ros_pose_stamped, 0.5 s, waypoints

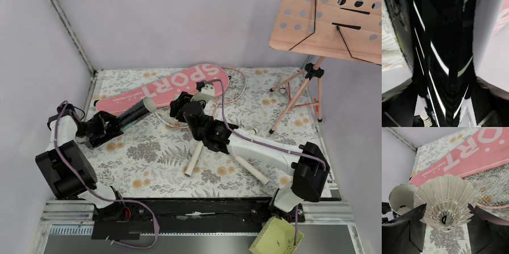R 321 65 275, 91 34 -23, 16 -82 -55, 47. L 312 330 136, 42 -47 -77, 90 35 27, 66. Camera -175 -1 955, 51 3 -86, 1 -100 -3
right_pose: {position: {x: 0.3208, y: 0.0649, z: 0.2749}, orientation: {x: -0.779, y: 0.097, z: -0.551, w: 0.285}}
right_gripper: {position: 0.0471}
left_pose: {position: {x: 0.3119, y: 0.3299, z: 0.1358}, orientation: {x: 0.564, y: 0.754, z: -0.067, w: 0.329}}
left_gripper: {position: 0.0659}

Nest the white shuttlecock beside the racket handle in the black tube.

right_pose: {position: {x: 0.3452, y: 0.1164, z: 0.2931}, orientation: {x: -0.676, y: 0.250, z: -0.579, w: 0.382}}
right_gripper: {position: 0.0283}
left_pose: {position: {x: 0.3119, y: 0.3299, z: 0.1357}, orientation: {x: 0.564, y: 0.755, z: -0.067, w: 0.328}}
left_gripper: {position: 0.0250}
